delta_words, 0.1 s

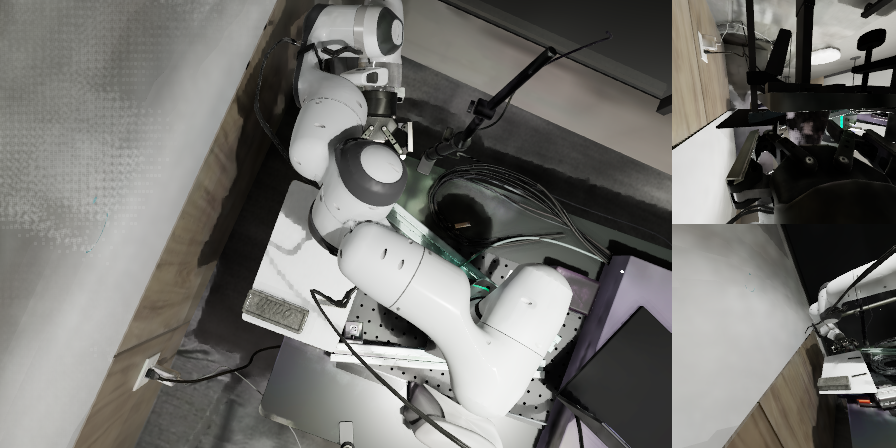R 88 1511 176, -4 17 -98, 100 1 -4, 84. Camera 1545, 0 100 5, 100 0 0

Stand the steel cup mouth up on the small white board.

R right 4 down 5 near 2 tipaway 1 close 41
